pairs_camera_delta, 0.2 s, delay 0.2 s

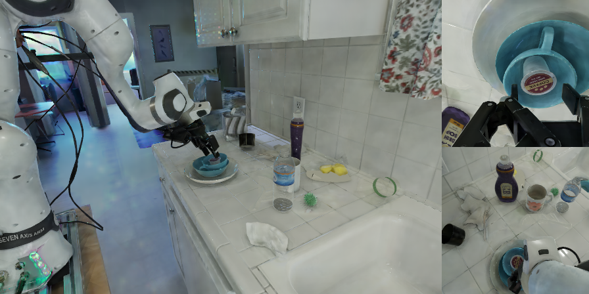R -35 29 966, 45 75 49, -64 -11 76, 60. Camera 482, -7 -92 -38

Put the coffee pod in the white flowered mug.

position x=+10 y=+12 z=+12 rotation rx=-1.5 ry=+0.6 rz=-1.3 grip=-1
